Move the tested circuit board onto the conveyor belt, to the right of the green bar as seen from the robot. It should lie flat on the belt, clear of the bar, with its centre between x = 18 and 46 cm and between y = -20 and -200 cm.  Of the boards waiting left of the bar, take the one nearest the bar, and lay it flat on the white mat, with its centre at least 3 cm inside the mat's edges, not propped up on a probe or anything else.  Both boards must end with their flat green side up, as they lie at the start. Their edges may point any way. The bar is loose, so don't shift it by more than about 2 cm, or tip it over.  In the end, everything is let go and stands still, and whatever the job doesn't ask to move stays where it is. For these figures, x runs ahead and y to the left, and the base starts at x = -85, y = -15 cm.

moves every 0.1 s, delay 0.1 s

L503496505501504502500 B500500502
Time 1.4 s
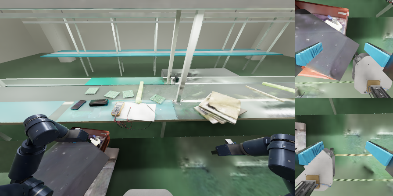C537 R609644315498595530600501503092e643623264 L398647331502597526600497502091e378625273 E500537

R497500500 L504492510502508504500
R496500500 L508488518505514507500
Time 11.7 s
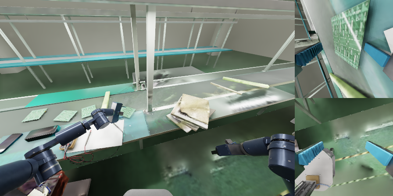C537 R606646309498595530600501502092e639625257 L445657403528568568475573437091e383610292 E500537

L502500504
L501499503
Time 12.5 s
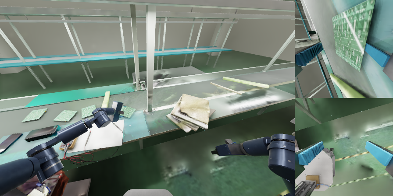C537 R606646309498595530600501502092e639625257 L446656405529566569476575439091e385609293 E500537

L499492500512500495493
L500491499512500495493
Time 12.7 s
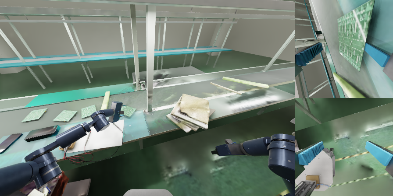C537 R606646309498595530600501502092e639625257 L446654406530561573478580443091e384612290 E500537

L499495498507500497476
L499498498503500498477
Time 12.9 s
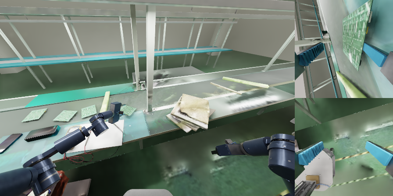C537 R606646309498595530600501502092e639625257 L446652406533551579482586452077e383618285 E500537

L500498500502500499472
L500498500501500500476
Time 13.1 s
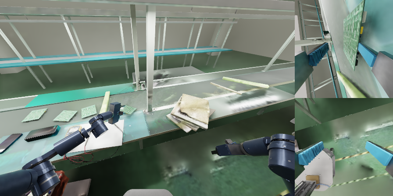C537 R606646309498595530600501502092e639625257 L446651406533549580483587454055e383619283 E500537

L501499501500500500471
L501501501499500500476
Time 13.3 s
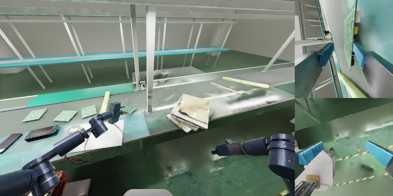C537 R606646309498595530600501502092e639625257 L446651406533549581483587455033e383619283 E500537

L502500505500500500484
L503499508500500500488
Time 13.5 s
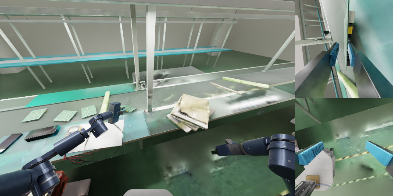C537 R606646309498595530600501502092e639625257 L446651406533549581483587454015e383619284 E500537

L503499506500500500489
L502500504500500500492
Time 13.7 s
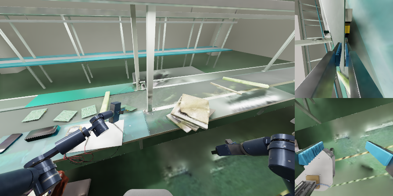C537 R606646309498595530600501502092e639625257 L446651407533549581483587454008e384618285 E500537

L501499502
L501497501
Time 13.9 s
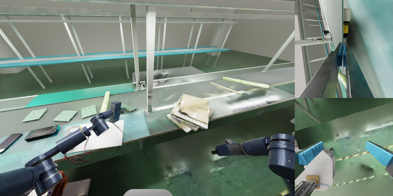C537 R606646309498595530600501502092e639625257 L447651408533549581483587454002e384617285 E500537

L500489501
L500481500
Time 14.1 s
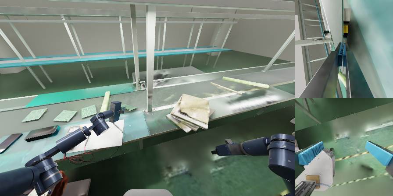C537 R606646309498595530600501502092e639625257 L447650409533549580483587454002e384617286 E500537

L500480500
L500483500
